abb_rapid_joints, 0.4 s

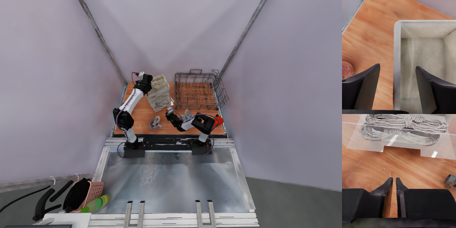R joints 57 101 31 57 27 1, 295 9 85, 85 48 -20, 50 -86 7, 5. L joints -22 106 104 -39 -39 -29, 480 210 255, 77 36 -53, 42 -91 0, 60. Camera -164 3 936, 47 -4 -88, -4 -100 2
T_ROB_R: MoveAbsJ [57.0,100.9,31.4,56.9,26.7,1.1], vmax, fine, tool0;
T_ROB_R: g_MoveTo 5.1;
T_ROB_L: MoveAbsJ [-21.8,105.8,103.7,-39.2,-38.5,-28.9], vmax, fine, tool0;
T_ROB_L: g_MoveTo 59.6;

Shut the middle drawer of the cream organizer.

T_ROB_R: MoveAbsJ [56.2,101.8,32.3,63.7,30.2,2.3], vmax, fine, tool0;
T_ROB_R: g_MoveTo 4.4;
T_ROB_L: MoveAbsJ [-21.8,106.5,104.0,-39.5,-38.7,-28.9], vmax, fine, tool0;
T_ROB_L: g_MoveTo 59.5;
